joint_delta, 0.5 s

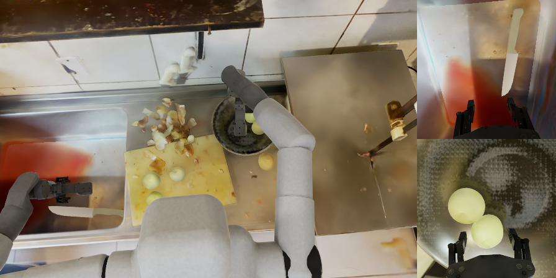R joints 89 9 -129 -38 -5 -49 62, 549 -233 317, -1 -29 -96, 18 94 -29, 70. L joints -75 98 107 -106 2 10 -48, 299 477 283, 20 0 -98, -98 0 -20, 55. Camera 12 -29 1476, 36 -2 -93, -6 -100 0

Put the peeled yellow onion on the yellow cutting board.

R481494496521484496481502 L500500500500500500500501
